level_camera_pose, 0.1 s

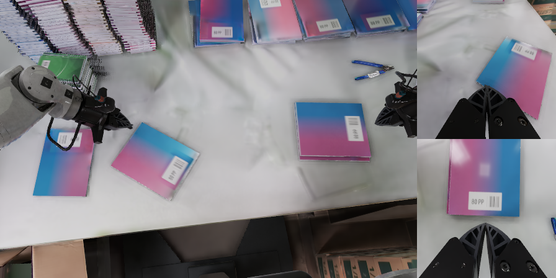R 477 764 346, -28 96 0, 0 0 100, 0. L -222 768 338, 59 81 4, 4 2 -100, 0. Camera 815, 0 93 36, 100 0 0
R619691336472596500500500600000 L445692334559581504504502400000

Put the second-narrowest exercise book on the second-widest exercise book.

R619691337472596500500500600000 L434692328557582501501500400000
